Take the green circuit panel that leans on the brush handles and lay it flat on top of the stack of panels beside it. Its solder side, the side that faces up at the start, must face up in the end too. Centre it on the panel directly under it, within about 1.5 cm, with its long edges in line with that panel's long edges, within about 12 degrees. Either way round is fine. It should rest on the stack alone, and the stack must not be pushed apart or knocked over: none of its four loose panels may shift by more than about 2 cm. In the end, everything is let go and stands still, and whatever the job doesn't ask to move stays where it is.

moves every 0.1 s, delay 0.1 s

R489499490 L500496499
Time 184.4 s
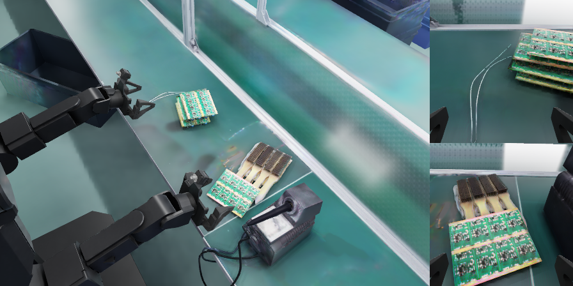C549 R506700375579536550554499416099e410698301 L445702472578536551555501416099e338698415

R479498478 L499495496
R474498475 L499494496
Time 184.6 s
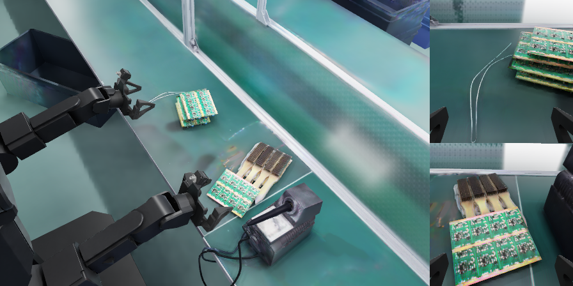C549 R504700374578537550554499416099e408698300 L444702472577537551555501416099e338698415

R476495472 L500490495
R479488472 L500488494
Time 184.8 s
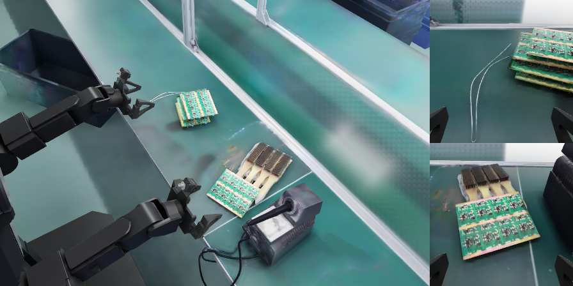C549 R498702370577538550554500416099e402696296 L444701472577538551555501416099e338698415

R476486469 L500486493
R483492476 L501489494
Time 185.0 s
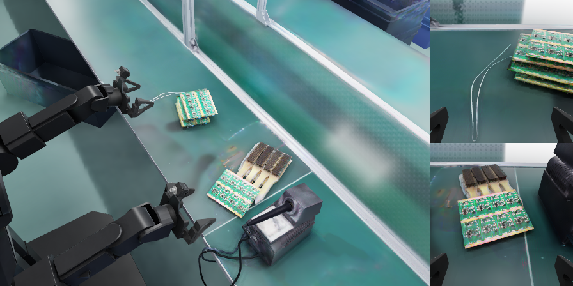C549 R493700366578537550554500416099e397695292 L444699472577538551555501416099e338698415

R484489477 L502490493
R485483478 L502490492
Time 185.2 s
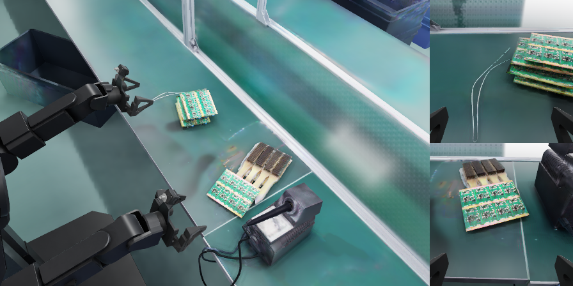C549 R489700362578538550554500416099e392693288 L444697471577538551555502416099e338698415

R482480476 L503487491
R485489481 L503489493
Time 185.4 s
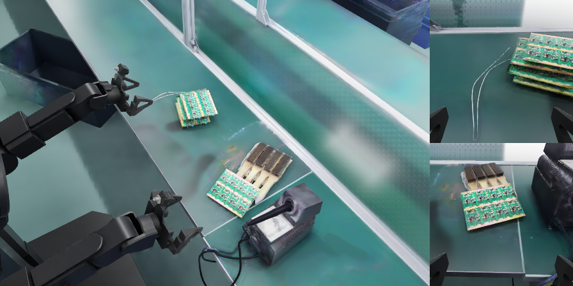C549 R486697358578537550554500416099e389691285 L444696471577538551555502416099e338698415

R493485487 L503491494
R497482490 L503492495
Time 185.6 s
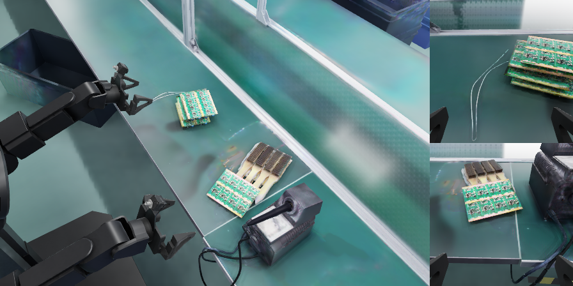C549 R482696356578538550554500416099e386689283 L444695470577538551555502416099e338698415

R498481490 L503492494
R497486490 L503492495
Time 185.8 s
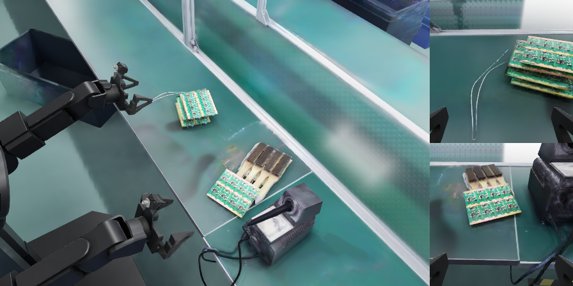C549 R482693355578537550554500416099e385688282 L444694470577538551555502416099e338698415

R498488491 L503494495
R498489491 L503494495
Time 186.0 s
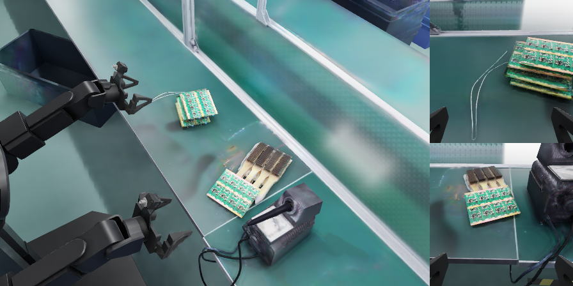C549 R481692354578537550554500416099e384688281 L444693469577538551555502416099e338698415

R498489492 L503494495
R498489492 L503493495
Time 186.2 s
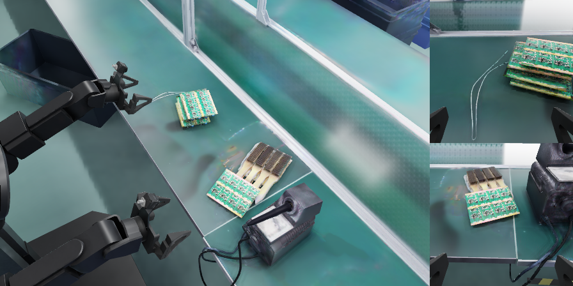C549 R480690354578537550554500416099e384687280 L444693469577538551555502416099e338698415

R499490493 L503494496
R501492494 L504495496
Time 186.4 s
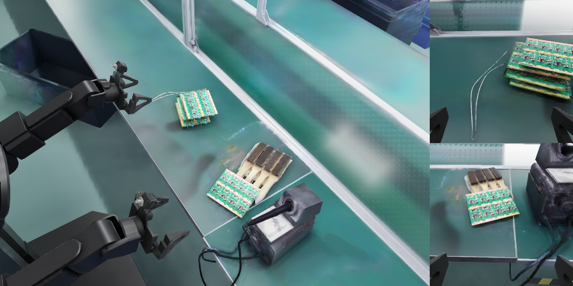C549 R480689353578537550554500416099e383687280 L444693469577538551555502416099e338698414

R501494494 L504496496
R502496494 L504496496
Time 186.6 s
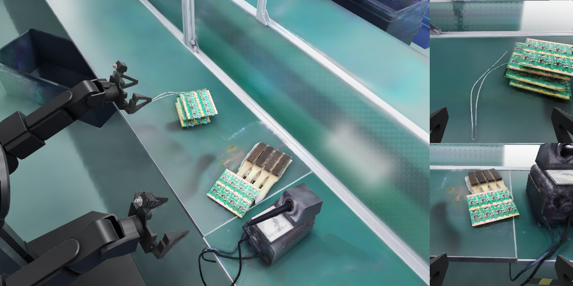C549 R479688353578536551554500416099e383687280 L444692469577538551555502416099e339698414

R502496495 L502496497
R501496495 L501498499
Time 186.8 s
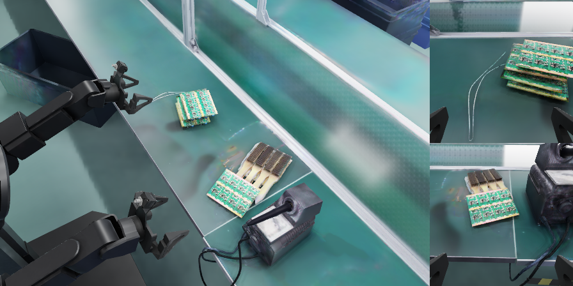C549 R479688353578536551554500416099e383687280 L444692468578537551554501416099e339698414

R501496495
R501497496
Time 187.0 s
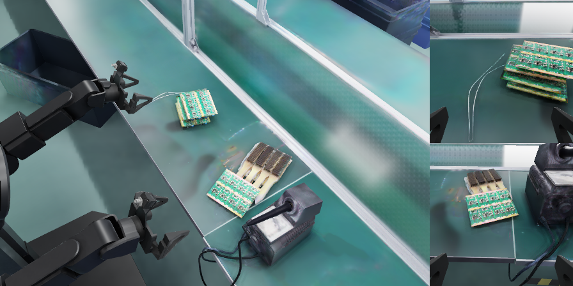C549 R480688352578536550554500416099e383687280 L444692468578537551554501416099e339698414

R501499498
hold
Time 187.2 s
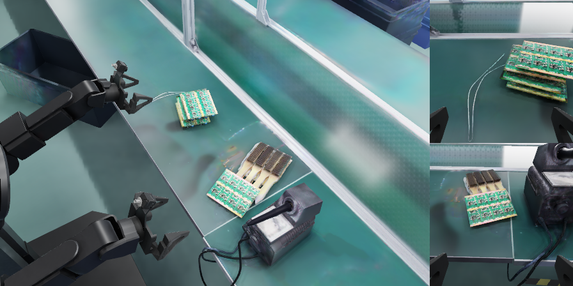C549 R480688352579536550554499416099e383686279 L444692468578537551554501416099e339698414

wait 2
L505501497499501500500e503500502
L519501488498505499500e510501506
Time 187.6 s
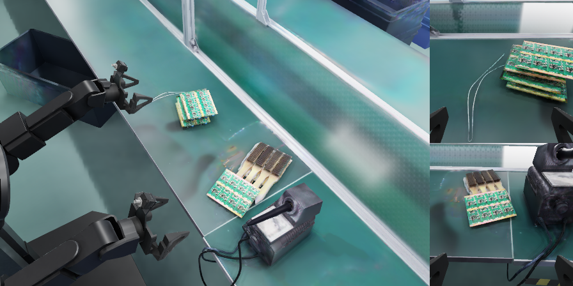C549 R480688352579536550554499416099e383686279 L445691468578537551554501416099e340698414

L539501475496511497500e521501511
L557503460493517497500e533501516
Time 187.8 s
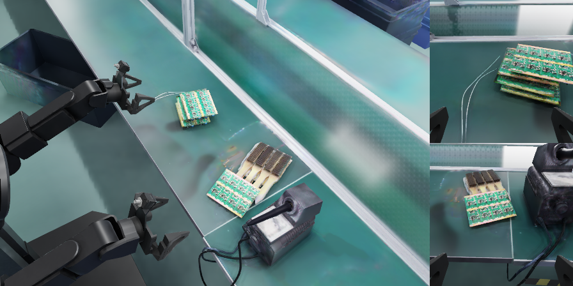C549 R480688352579536550554499416099e383686279 L449690465580536547551500414099e342698416

L570504445492522498500e543499520
L576502432492526499500e551496524
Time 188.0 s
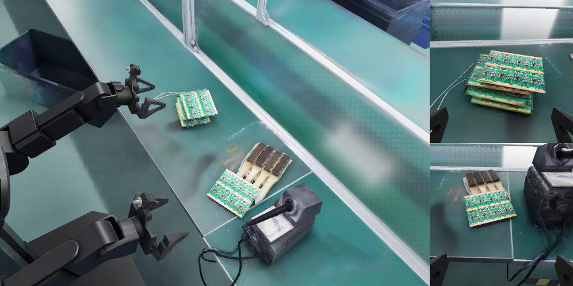C549 R480688352579536550554499416099e383686279 L461690457587535535540494408099e349698419

L577501420493529500500e557491526
L573501412496531502500e562486527
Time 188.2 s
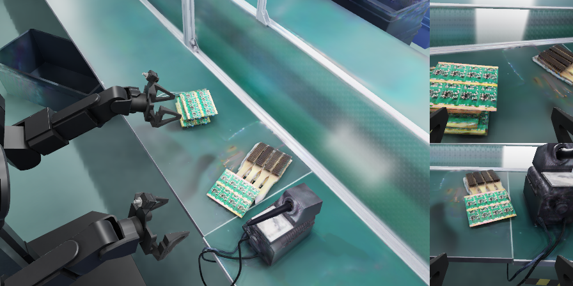C549 R480688352579536550554499416099e383686279 L477688442592535516522488403099e360697424

L565503407499532504500e566479528
L555507408502531507500e567472527
